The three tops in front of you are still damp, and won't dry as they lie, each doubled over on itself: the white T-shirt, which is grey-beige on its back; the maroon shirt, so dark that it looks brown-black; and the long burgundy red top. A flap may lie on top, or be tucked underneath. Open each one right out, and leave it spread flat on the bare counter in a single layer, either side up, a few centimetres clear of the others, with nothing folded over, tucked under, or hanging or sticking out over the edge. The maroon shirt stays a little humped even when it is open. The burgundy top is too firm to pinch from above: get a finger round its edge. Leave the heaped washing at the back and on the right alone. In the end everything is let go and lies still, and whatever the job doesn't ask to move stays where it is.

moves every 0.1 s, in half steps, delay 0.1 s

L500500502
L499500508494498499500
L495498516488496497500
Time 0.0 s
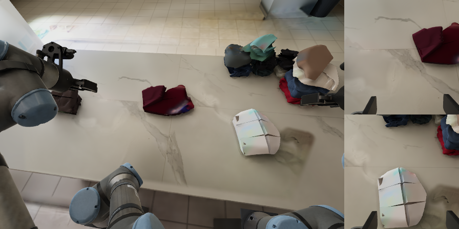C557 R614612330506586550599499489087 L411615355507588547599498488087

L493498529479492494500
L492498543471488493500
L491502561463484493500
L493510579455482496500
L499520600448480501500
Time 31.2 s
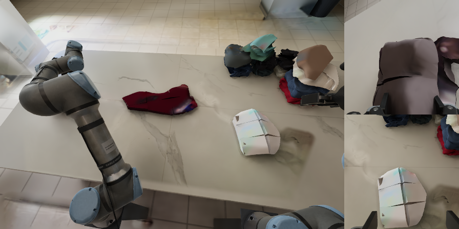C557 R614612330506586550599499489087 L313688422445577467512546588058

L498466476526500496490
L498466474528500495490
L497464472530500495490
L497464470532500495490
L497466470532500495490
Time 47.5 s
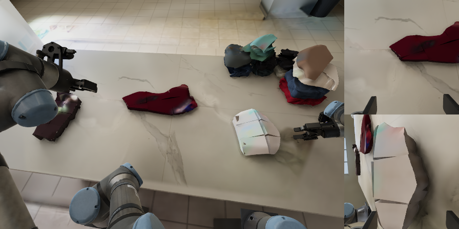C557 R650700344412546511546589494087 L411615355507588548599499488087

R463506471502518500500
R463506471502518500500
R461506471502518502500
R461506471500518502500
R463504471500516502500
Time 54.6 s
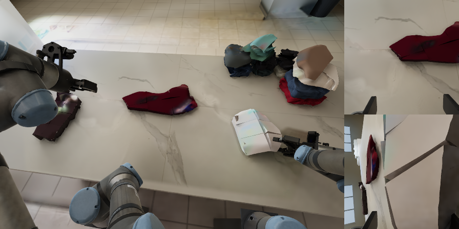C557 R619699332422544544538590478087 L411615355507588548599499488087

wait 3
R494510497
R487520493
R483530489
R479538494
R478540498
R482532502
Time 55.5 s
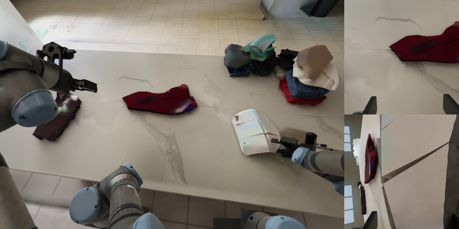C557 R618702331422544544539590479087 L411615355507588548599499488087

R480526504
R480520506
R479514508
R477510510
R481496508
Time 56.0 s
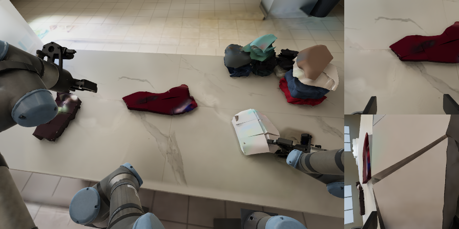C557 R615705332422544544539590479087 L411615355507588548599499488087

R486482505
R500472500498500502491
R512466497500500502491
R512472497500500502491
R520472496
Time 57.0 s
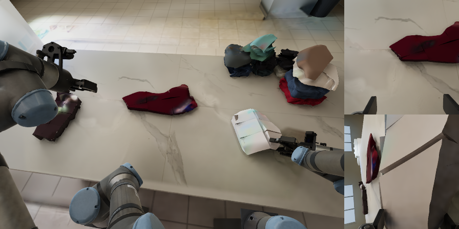C557 R618698332422544544538590479069 L411615355507588548599499488087

R508492497500500500460
R504496500500500500460
R502498500500500500460
hold
hold
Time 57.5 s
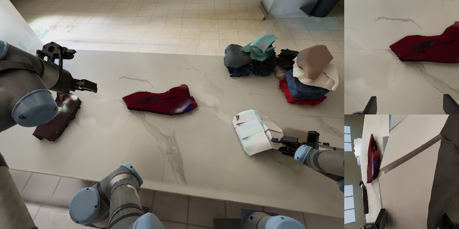C557 R619697331422544544538590479068 L411615355507588548599499488087

hold
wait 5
R494490499501500488490
R488480499502500476490
R486476499501500470490
R482470500503500462490
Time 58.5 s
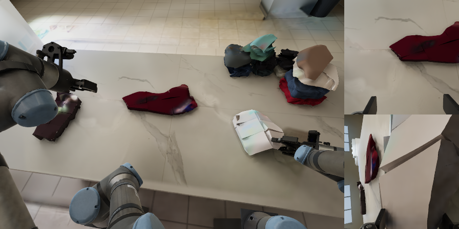C557 R618696331424548544543588479068 L411615355507588548599499488087

R480466498502500458490
R482468498502500460490
R480466498502502458490
R478466498502502456490
R480468500502502458490
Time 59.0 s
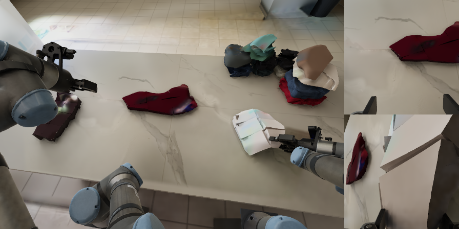C557 R615691331436563545561576480068 L411615355507588548599499488087

R478468498504500455490
R476466498504500455490
R476470498504500457490
R474470498502500458490
R472470499502500458490
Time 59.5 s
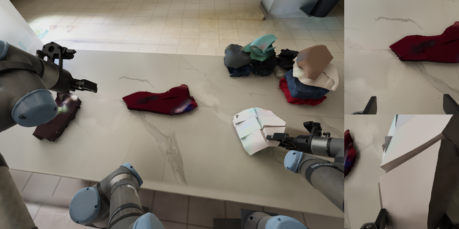C557 R612686331452575546577561481068 L411615355507588548599499488087

R472472499502500460490
R468472497502500458490
R466474497502500456490
R466476497502500458490
R466476497504500455490
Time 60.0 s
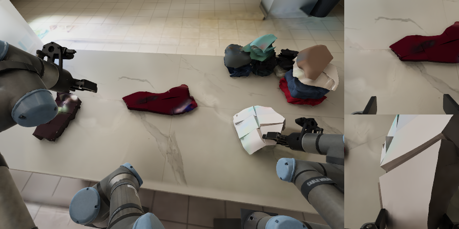C557 R607682331470583547589542481068 L411615355507588548599499488087

R464478497504500455490
R466480497504500457490
R464482497502500460490
R466484497503500462490
R466486497503500464490
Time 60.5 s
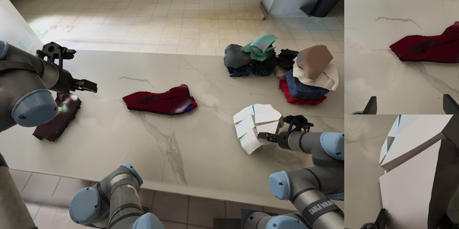C557 R601678330491587548596520482067 L411615355507588548599499488087

R470488497503500468490
R472490497503500470490
R474492498501500472490
R476494498502500474490
R478496498502500476490
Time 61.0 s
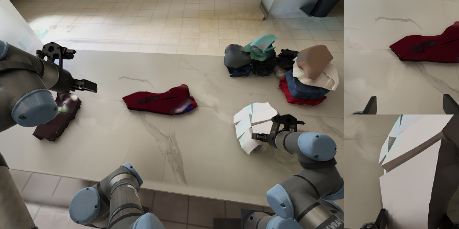C557 R597677330504587549598506482067 L411615355507588548599499488087

R480494500502500478490
R482494500502500482490
R484496499501500484490
R486496499501500486490
R488496499501500488490
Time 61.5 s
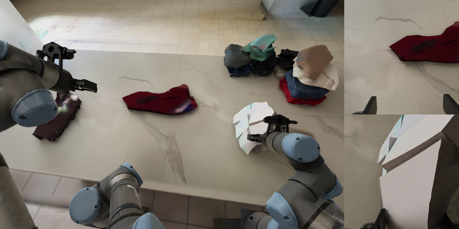C557 R594677330513586549598496482067 L411615355507588548599499488087

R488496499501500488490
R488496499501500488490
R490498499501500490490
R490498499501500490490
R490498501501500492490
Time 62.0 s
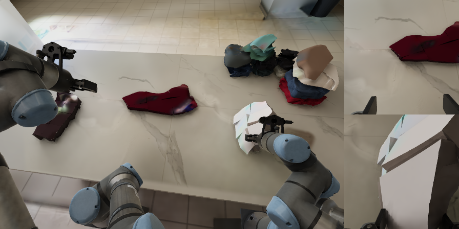C557 R593676330518585550598490482067 L411615355507588548599499488087

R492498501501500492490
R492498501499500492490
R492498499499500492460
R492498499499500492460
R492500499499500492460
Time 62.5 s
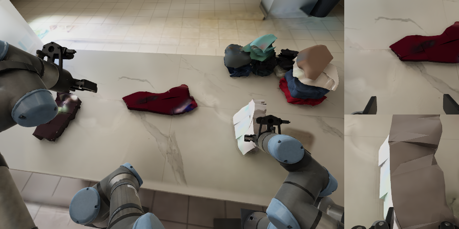C557 R591676330521584550597486482048 L411615355507588548599499488087

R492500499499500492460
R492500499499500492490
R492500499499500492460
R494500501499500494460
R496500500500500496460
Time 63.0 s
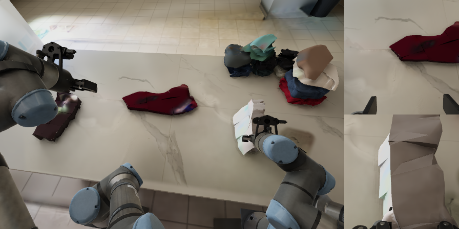C557 R590675330525583550597482482046 L411615355507588548599499488087

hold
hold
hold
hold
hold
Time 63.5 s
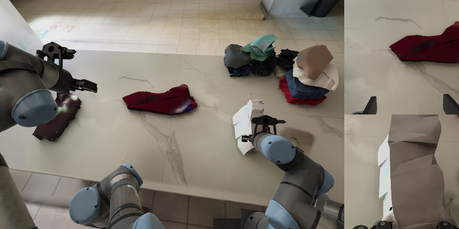C557 R590675330525583550597481482045 L411615355507588548599499488087

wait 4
R488502499501500492490
R478504498501500486490
R466506497502500480490
R460508498502500476490
R464508497502500480490
R463510495502500478490
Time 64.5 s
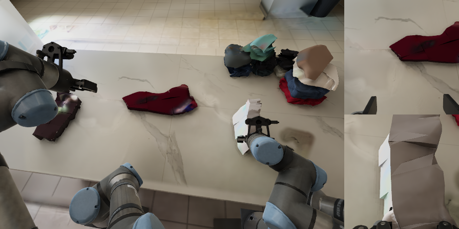C557 R586676330533580551595473481045 L411615355507588548599499488087

R463512495500500478490
R461514495500500476490
R457516496500500474490
R465514495500500478490
R466516497500500478490
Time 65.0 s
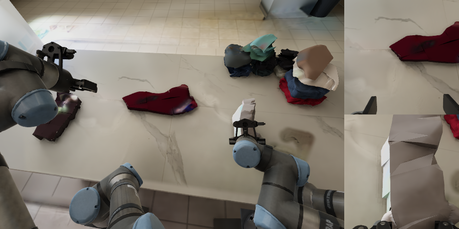C557 R579677329542575551591462481045 L411615355507588548599499488087

R466520497500500478490
R463522495500500478490
R463524495500500476490
R463526495500500476490
R465528495500500478490
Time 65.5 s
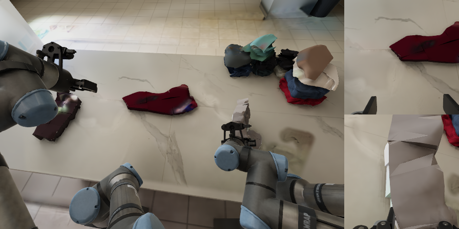C557 R573679329550569552586452481045 L411615355507588548599499488087

R465532495500500478490
R467534495502500478490
R469534495502500478490
R470536497500500476490
R478532496500502480490
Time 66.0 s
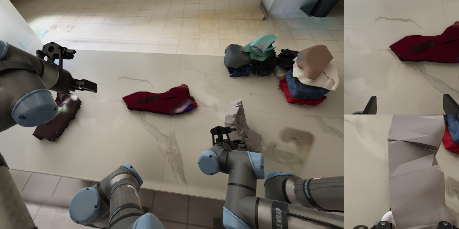C557 R567683328557563553580443481044 L411615355507588548599499488087

R480534496500502482490
R480536496500502482490
R480538496500502482490
R476538496501500484490
R474538498501500484490
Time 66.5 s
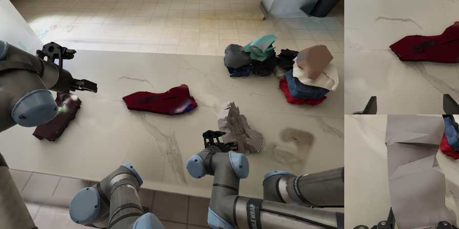C557 R564688328563557553574436480044 L411615355507588548599499488087

R474536498501500484490
R476534498501500486490
R478532498501500488490
R482530500501500490490
R486528499499500490490
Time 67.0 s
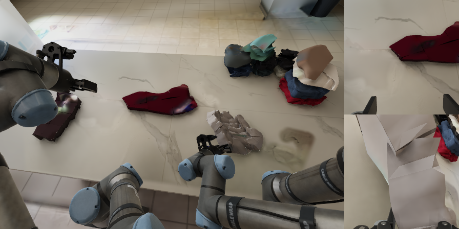C557 R560693328568551553569430480044 L411615355507588548599499488087

R486526499499500492490
R488524499499500494490
R490522499499500494490
R492520499
R492518499500500496490
